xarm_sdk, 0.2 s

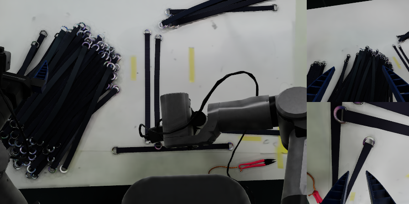R 271 -111 40, 5 -18 -98, 98 21 1, 36. L 431 321 250, 78 -22 -59, -25 -97 2, 102. Camera 144 8 1172, 18 -1 -98, -4 -100 0
right.set_servo_cartesian([270.5, -110.8, 39.6, 179.6, 11.0, 101.9])
right.set_gripper_position(296)
left.set_servo_cartesian([431.4, 320.8, 250.2, 177.7, -53.9, -12.7])
left.set_gripper_position(850)

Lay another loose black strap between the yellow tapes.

right.set_servo_cartesian([273.3, -129.9, 30.5, 179.6, 10.5, 87.7])
right.set_gripper_position(303)
